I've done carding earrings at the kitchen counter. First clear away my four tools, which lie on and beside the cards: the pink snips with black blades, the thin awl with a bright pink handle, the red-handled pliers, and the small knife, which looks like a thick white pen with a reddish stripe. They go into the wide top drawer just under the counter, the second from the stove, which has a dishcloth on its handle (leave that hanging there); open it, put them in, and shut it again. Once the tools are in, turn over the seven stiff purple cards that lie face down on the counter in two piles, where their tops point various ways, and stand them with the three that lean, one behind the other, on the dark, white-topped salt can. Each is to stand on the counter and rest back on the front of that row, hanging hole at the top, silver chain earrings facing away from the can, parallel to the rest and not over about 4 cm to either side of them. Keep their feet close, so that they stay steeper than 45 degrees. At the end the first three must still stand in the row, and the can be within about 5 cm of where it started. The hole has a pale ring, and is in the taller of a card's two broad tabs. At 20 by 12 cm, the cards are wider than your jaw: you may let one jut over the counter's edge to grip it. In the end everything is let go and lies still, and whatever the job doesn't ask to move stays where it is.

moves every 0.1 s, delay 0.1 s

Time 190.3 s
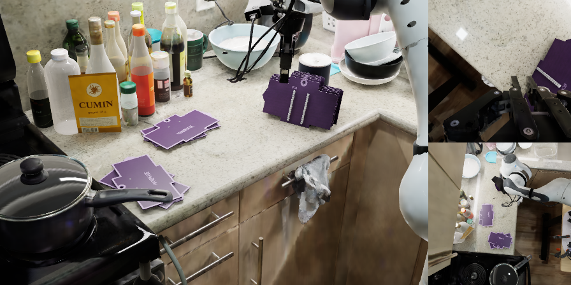C532 R537654567496599489510511599015e560556460

R479508466503474499508
R473509466504473499508
R470510468504472499511
R469511469504472499505
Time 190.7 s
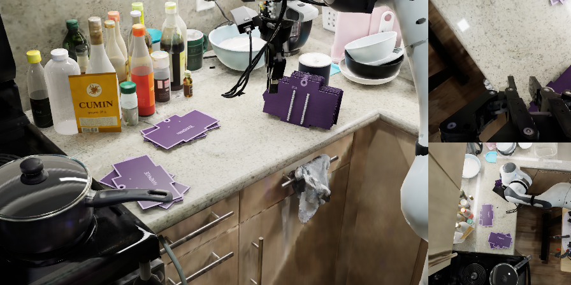C532 R528657559497599489484510598025e558552456

R469511470504472499509
R470511471504472500505
R471511472504472500510
R471511473504471500505
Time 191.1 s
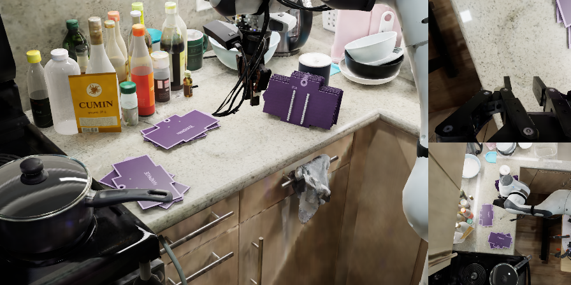C532 R515660550498599489457509590034e555550452

R471511473505471499509
R470511474505471499505
R470511474505472500509
R470510474505472500505
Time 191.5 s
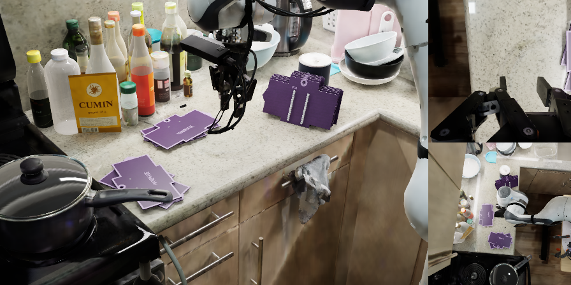C532 R503664543500600491433507574045e552550450

R471510475504472500508
R471510475504471500505
R470511476505471500510
R469512477505471500505
